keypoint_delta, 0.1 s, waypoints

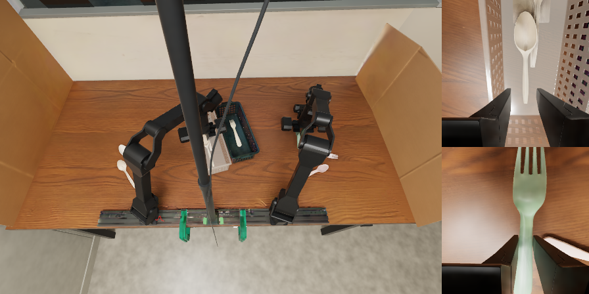R 344 849 527, 1 100 0, 100 -1 -7, 12. L -80 796 469, 1 100 1, 96 -1 27, 24. Camera 915, -1 88 48, 100 1 0

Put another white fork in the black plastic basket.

R500500500513500499490500500 L426500518505499502496500500
